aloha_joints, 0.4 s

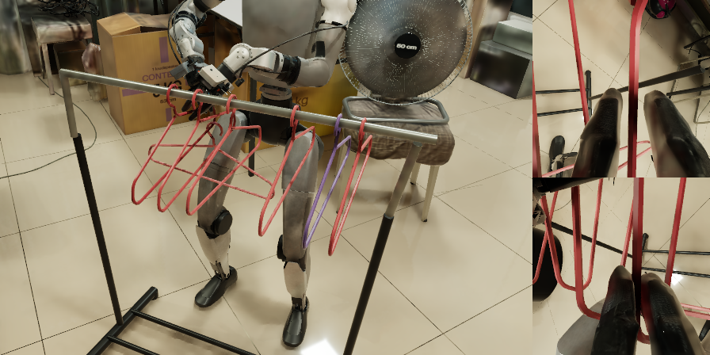R joints 3 -49 20 -23 90 38 -12, 237 -93 813, 51 59 -63, 22 -79 -57, 6. L joints -32 4 -37 2 -84 31 55, 323 -86 840, 60 -47 -65, -8 -84 53, 17. Camera 1146 467 1317, -77 -33 -55, -42 91 5
[-0.560, 0.074, -0.643, 0.041, -1.458, 0.534, 0.961, 0.21, 0.057, -0.849, 0.355, -0.395, 1.570, 0.656, -0.212, 0.07]

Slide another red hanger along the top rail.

[-0.559, 0.072, -0.650, 0.045, -1.455, 0.535, 0.964, 0.00, 0.057, -0.849, 0.355, -0.395, 1.570, 0.656, -0.211, 0.00]
